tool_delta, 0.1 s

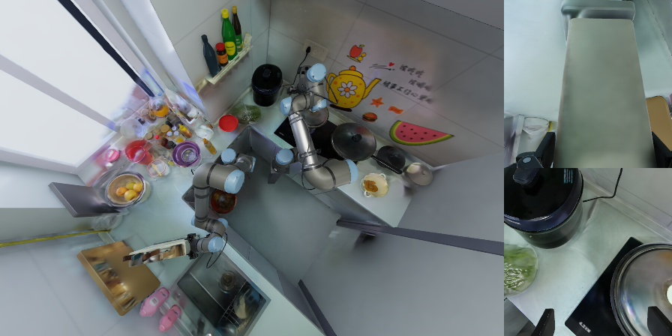R 275 781 734, -1 88 48, 100 1 1, 87. L -469 1038 -249, -80 57 -18, 23 1 -97, 86. Camera 1201, -3 96 27, 100 3 0

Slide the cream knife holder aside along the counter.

L508499486491500493474
